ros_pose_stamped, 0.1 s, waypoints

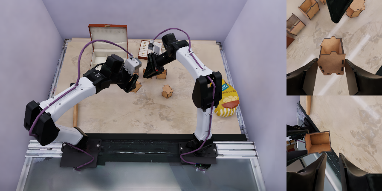R 337 -22 186, -8 78 -62, 37 -55 -75, 24. L 280 54 197, 48 -58 -66, -75 -66 3, 51. Camera -193 -7 960, 47 0 -88, 3 -100 2
right_pose: {position: {x: 0.3374, y: -0.0219, z: 0.1856}, orientation: {x: -0.880, y: -0.187, z: -0.045, w: 0.435}}
right_gripper: {position: 0.0240}
left_pose: {position: {x: 0.2799, y: 0.0543, z: 0.1966}, orientation: {x: 0.832, y: -0.372, z: 0.368, w: 0.184}}
left_gripper: {position: 0.0506}

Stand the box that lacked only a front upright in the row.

right_pose: {position: {x: 0.3276, y: -0.0213, z: 0.2021}, orientation: {x: -0.869, y: -0.189, z: -0.049, w: 0.455}}
right_gripper: {position: 0.0243}
left_pose: {position: {x: 0.2831, y: 0.0475, z: 0.2182}, orientation: {x: 0.815, y: -0.374, z: 0.396, w: 0.199}}
left_gripper: {position: 0.0094}
